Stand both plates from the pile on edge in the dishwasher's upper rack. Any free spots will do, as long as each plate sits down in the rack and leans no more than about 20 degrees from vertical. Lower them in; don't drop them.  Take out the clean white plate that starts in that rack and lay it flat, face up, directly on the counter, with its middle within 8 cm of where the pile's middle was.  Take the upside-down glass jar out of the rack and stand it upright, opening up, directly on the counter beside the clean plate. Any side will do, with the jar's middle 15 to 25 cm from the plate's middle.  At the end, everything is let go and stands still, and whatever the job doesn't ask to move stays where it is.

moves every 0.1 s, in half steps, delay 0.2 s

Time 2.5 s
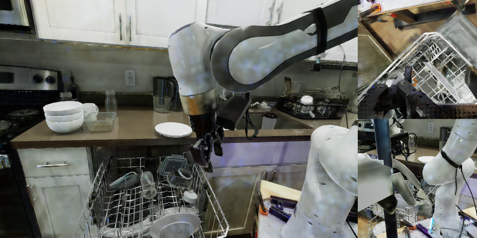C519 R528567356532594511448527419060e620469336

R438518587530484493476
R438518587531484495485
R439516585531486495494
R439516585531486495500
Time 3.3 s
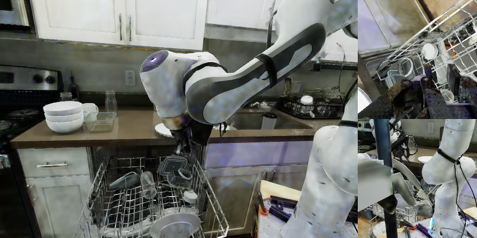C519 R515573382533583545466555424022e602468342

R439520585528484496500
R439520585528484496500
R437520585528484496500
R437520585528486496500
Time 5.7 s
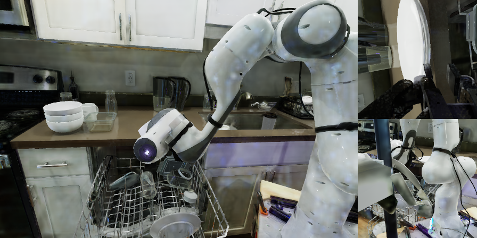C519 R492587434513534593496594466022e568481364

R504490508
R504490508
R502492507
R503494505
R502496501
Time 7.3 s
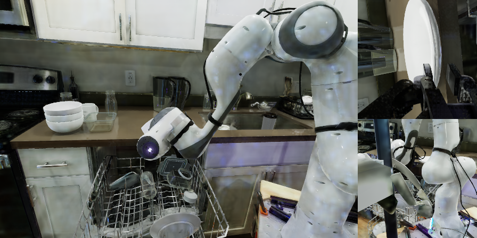C519 R494585441515532594494595468022e569481365

R493508523494496500500
R495508523492496499500
R494510525492496499500
R493510521492498499500
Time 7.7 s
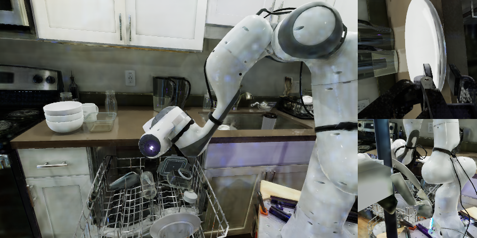C519 R495585444514532594494595469022e569481366

R493508517492498499500
R491508510492496499500
R487508506492496499500
R487508506494496500500
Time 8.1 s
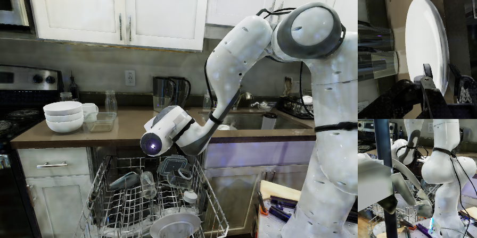C519 R495585445515532594494595468022e570481367

R489506507494496500500
R491504508494498498500
R494502506
R495502503
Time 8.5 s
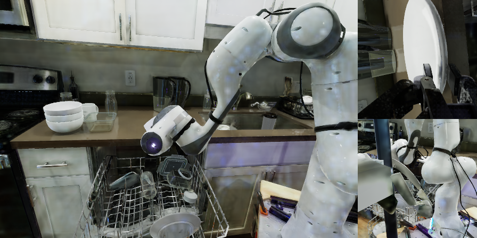C519 R494586446513534593494594467022e570481367

hold
R499504496
R499504496
R501504496
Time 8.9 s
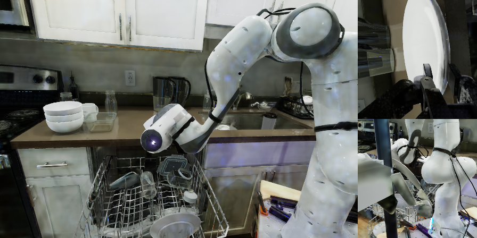C519 R494586446513535593495594465022e570481367

R501504496
R501504496
R501502496
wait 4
R502500501500502500478
R502500501500502500478
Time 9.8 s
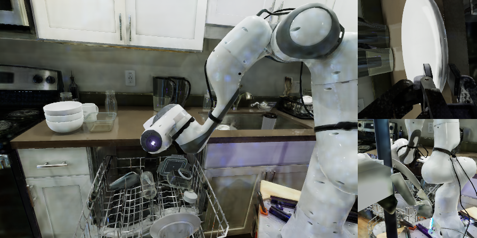C519 R494586446513535593495594465022e570481367

R502498501500500500481
R499498502502500501490
R499496502502500501495
R499496502502500501495
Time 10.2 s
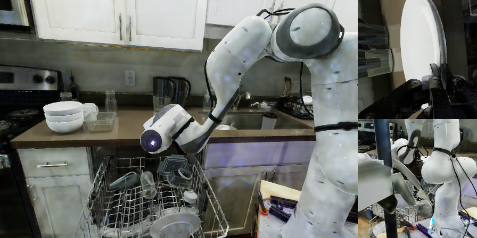C519 R494587446513536593495593465006e570480367

R499496502502500501495
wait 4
R502470494497500501495
R502442486494498500495
R510414451483496501495
R516390417475494500495
R522392400473492500495
R531404397475490500495
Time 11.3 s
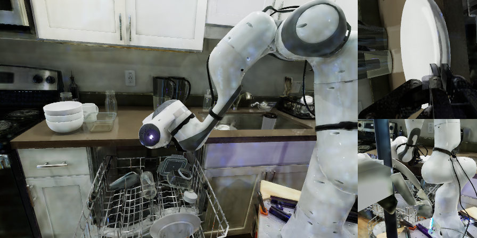C519 R493581442515542590494591459006e575478364

R536424400477488499495
R533450429484490499495
R531460428483490501495
R529464423481490500495
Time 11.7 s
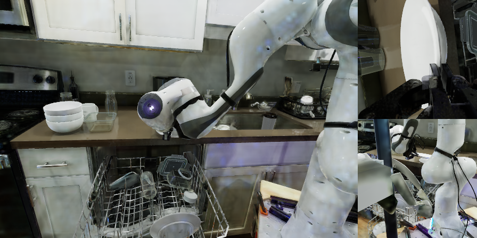C519 R495569427513553584495585448006e586472355

R529462410477490501495
R523462428483490501495
R522458425482490503495
R523460421478488503495
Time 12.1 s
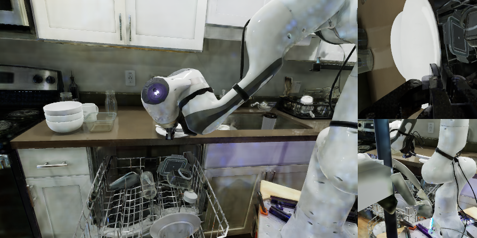C519 R498566417512561578497579439006e594469349

R524460411473488504495
R522464431480490504495
R523468428473488504495
R523476421463488503495
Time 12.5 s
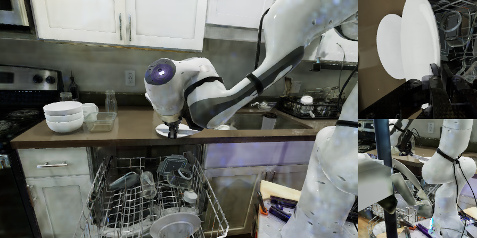C519 R500563407511569571498572431006e601468344

R521492427455486504495
R515500440450484505495
R511512457449484507495
R510522470447486508495
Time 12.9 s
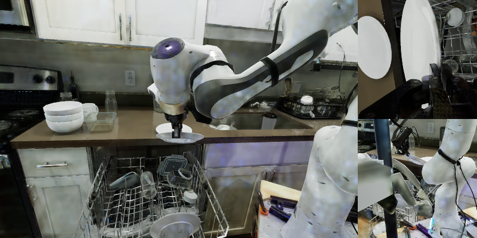C519 R503563393510583554502554416006e608468341

R506528475447486508495
R502530475447486508495
R500530475449486509495
R494532473449488509495
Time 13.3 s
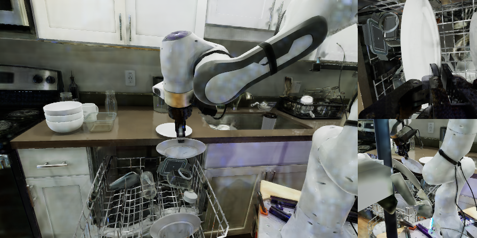C519 R505567390509594532506532405006e611468342

R491536474449488509495
R489540475447490508495
R487558481449490507495
R485568487454492506495
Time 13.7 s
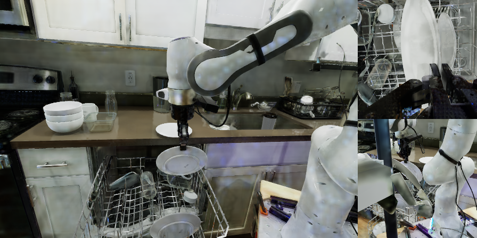C519 R507573385507600506511505401006e609468346

R483564493464494507495
R480560498472496508495
R478550503480496508495
R477540505487498508495
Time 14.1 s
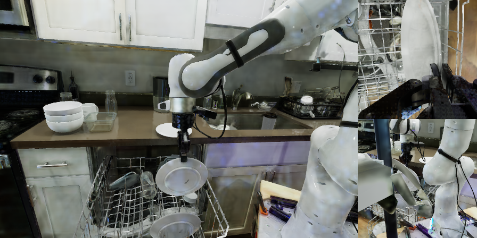C519 R508585382508598481515480403006e602468351

R477530505489498507495
R477522507491500508495
R477514507493500508495
R478512510495502509495
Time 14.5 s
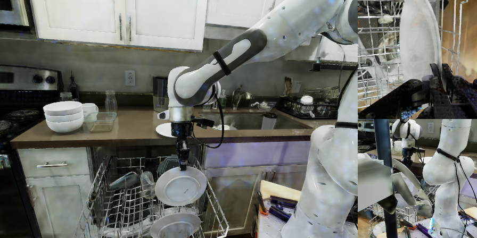C519 R508592382509596474516473405006e596469354

R480510510495502509495
R480510510495502509495
R480510510496502507495
R481506513498502508495
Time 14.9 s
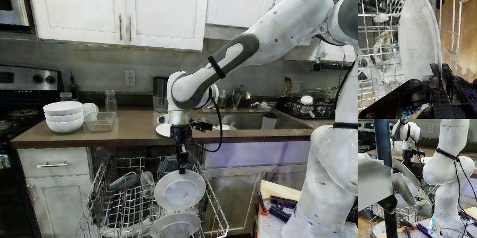C519 R507595381509595471517470406006e593470355

R481500513499502508495
R481496513499502508495
R482492511501504509495
R482490511501504509495
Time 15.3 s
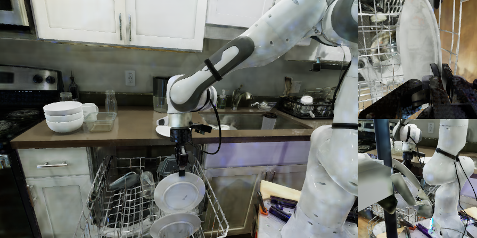C519 R507597381509595469518468407006e592470356

R484490512502504507495
R487492508500502506495
R492494504
R496496501
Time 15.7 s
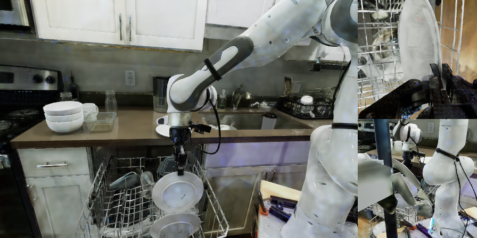C519 R506597382507595469517469407006e591470356

hold
hold
hold
hold
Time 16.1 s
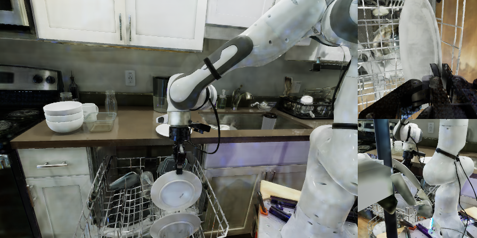C519 R505597383505595469518469407006e591470357

hold
R496528499
R492556499
R492564499
R497584497501500498495
R499594496503500497495
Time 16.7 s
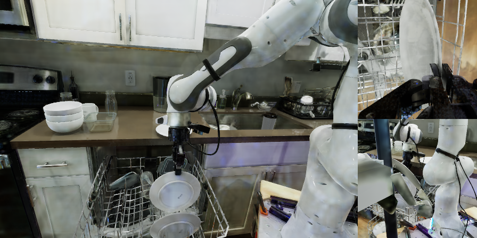C519 R503599383504595469518469407006e590471357

R502602494
R505602491504500499495
R505576491
R504566487504498499495
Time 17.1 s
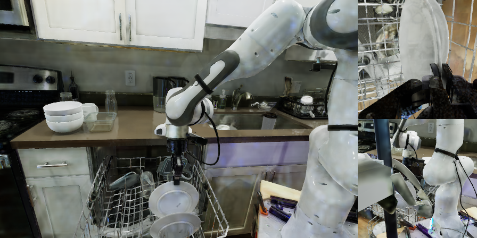C519 R503612383504596471517471406005e582473359

R505556483506498500495
R503542484
R506542481506500500495
R508540482506500500495
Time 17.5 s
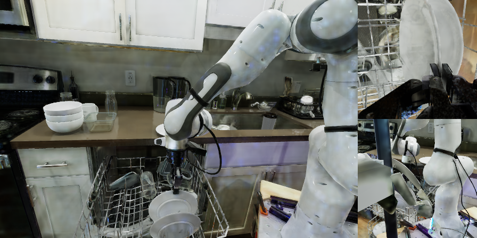C519 R503620383504596473517473405005e577476361

R508540482506500500495
R507534483
R507530483504502499495
R507528485504504499495
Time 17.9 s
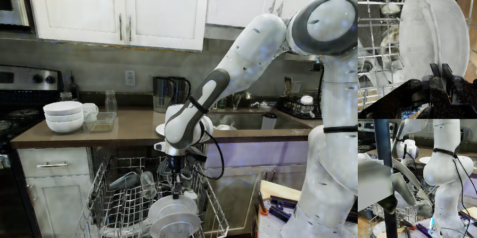C519 R503625381503597477519476405005e575477360

R507526485504504499495
R507526483505504497495
R507528483507502498495
R507526483507502498495
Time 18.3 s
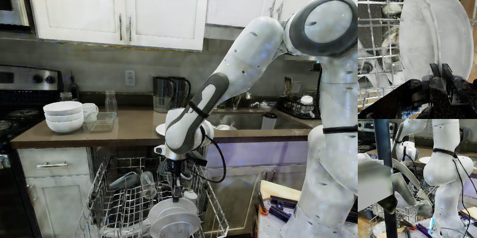C519 R503627381503598479519478404005e573477360

R509522486
R509518490
R511512493
R510510495
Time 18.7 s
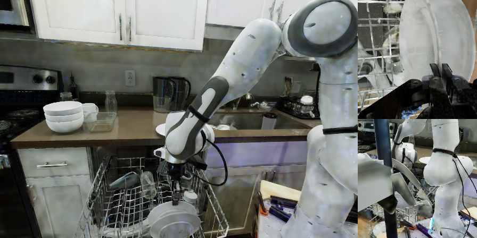C519 R503629380502598480519480404005e572478360

R511510493
R511510493
R508510494
R507506498
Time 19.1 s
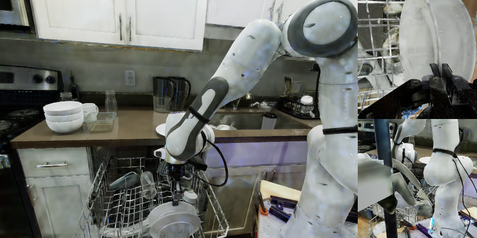C519 R503630379502598481518481404005e572478360

R506504502
R506504502
R506504502
R506504502
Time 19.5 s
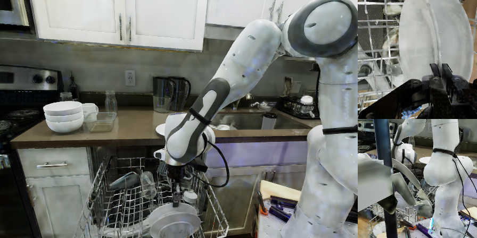C519 R503630379503598482518481403005e572478360

R506504502
R506504502498500499517
R506504502498500499517
R506504502498500499516
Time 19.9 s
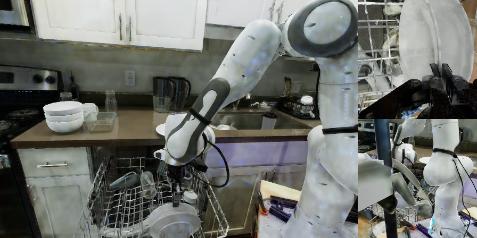C519 R503630379503598481518481403006e572478360

R499502502500500500507
R496500501
R494500500
R494500500
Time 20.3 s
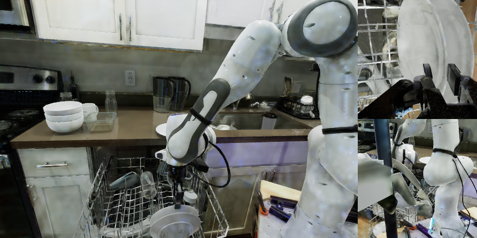C519 R505631379504598481517481403022e572478360

R494500500
R496500501
R496500501
R496500501
R496454507506498502500
R495410515511498504500
R498388533527500507500
R506380546538504506500
R520392548544506506500
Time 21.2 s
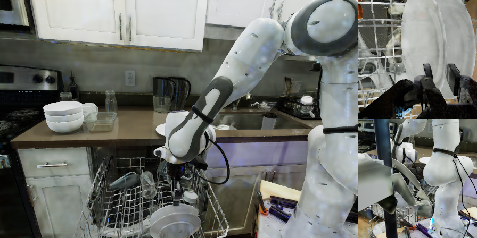C519 R502626381502599486520486403022e575477359

R528408549546506506500
R530418550548506509500
R527424553547506511500
R525428554549506511500
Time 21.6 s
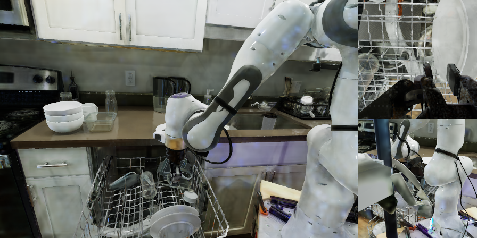C519 R501610392498599513520513403022e588471356

R523428558549506511500
R524432564549506511500
R526436569549506510500
R527440572551508510500
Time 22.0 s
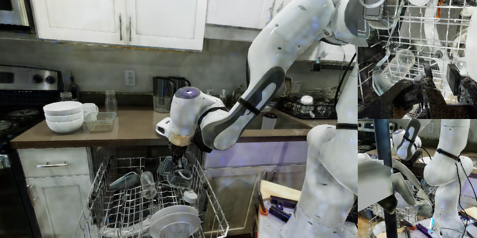C519 R501601399492593535520536409022e595469354

R527444572551508510500
R525450573553508511500
R524456575553508511500
R522460576555508511500
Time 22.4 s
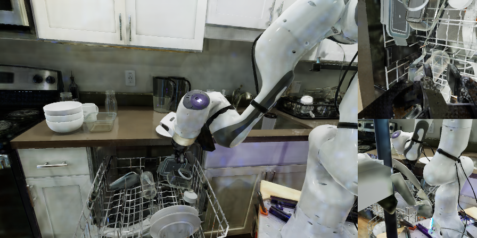C519 R501594410487581557517559421022e598469353

R520466576555506511500
R515472578553506511500
R510478579553506511500
R508484559539506510500
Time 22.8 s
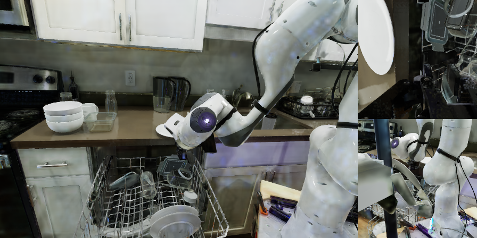C519 R503588420484562577513579440022e597469352

R502494553529506509500
R499496550521504507500
R496496553519504506500
R494496551517504505500
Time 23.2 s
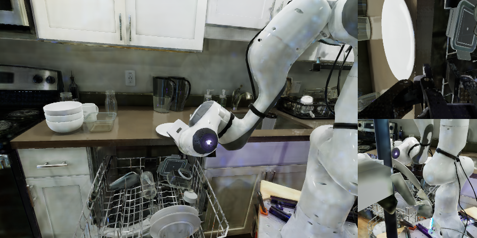C519 R504588428483546587510589455022e592470354

R494496544515504505500
R494496540513504504500
R495496536511504506500
R495494536511504506500
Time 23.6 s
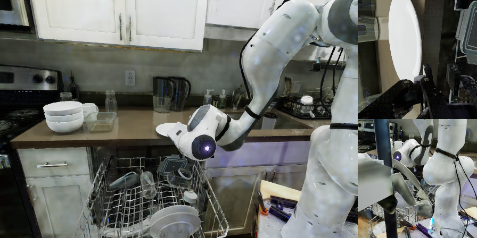C519 R504589433482540590509591461022e588471356

R497494537511504506500
R498492533511504506500
R500492527509504505500
R501490523507504504500
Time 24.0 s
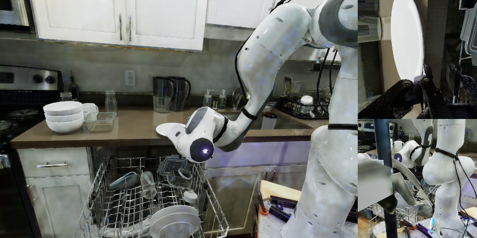C519 R503590436482538591509592463022e585472358

R502488521507504504500
R502486520507504504500
R501490515506502502500
R501496509
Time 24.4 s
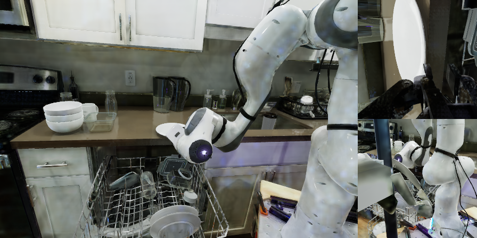C519 R503590437482536591508593464022e584472358

R501498504
hold
hold
hold
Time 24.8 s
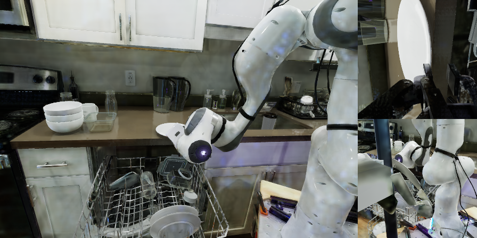C519 R503589439483535592507594466022e584473358

hold
R500502513
R498502525
R499504535
R497506537
R496508526
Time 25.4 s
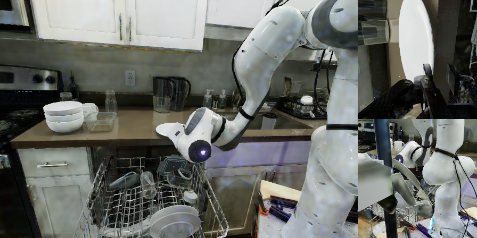C519 R503588441483534593507594467022e583473359

R493510521
R493512517
R491512516493498502500
R491512516493498502500
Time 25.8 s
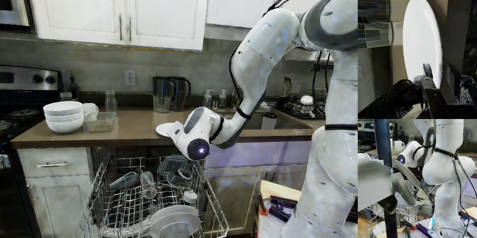C519 R503588446484532593507595469022e582474361

R493512517494498500500
R493512517494498500500
R492512512494498500500
R494510506494498500500
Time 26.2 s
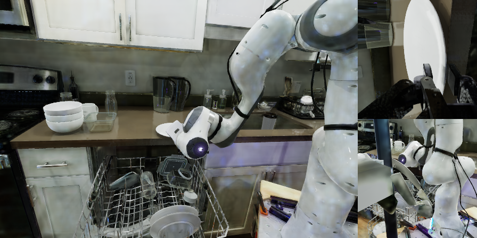C519 R503588449483532593507595469022e581474362

R493508502494498500500
R494508498494498500500
R495508496494498500500
R495508496494498500500
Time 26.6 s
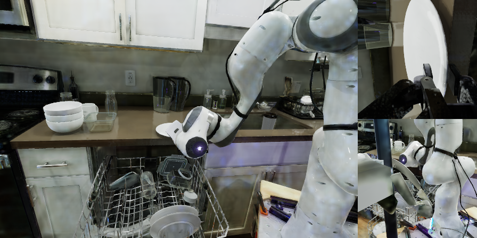C519 R502589450484532593507595469022e580475363

R496506499
hold
hold
hold
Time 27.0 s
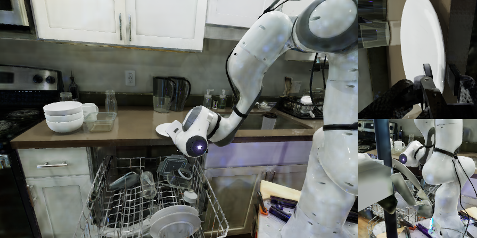C519 R502590450483534592506594467022e580475363

hold
hold
R501498498500500500478
R501498498500500500478
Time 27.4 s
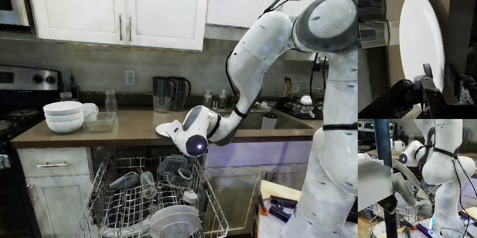C519 R502590450483535592506594466022e580475363

R501498498500500500481
R502498501500500500490
R502496501502500501494
R502496501502500501494
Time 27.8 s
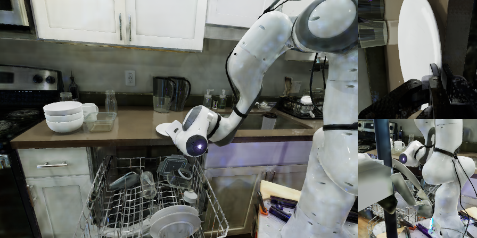C519 R501590450483535592507594465006e580475363

R502496501502500501494
R502496501
R502496501
R502496501
R502496501
R504468495498502499494
R504442487494502498494
R511414453484502497494
R517394419476502496494
R521386387470500497494
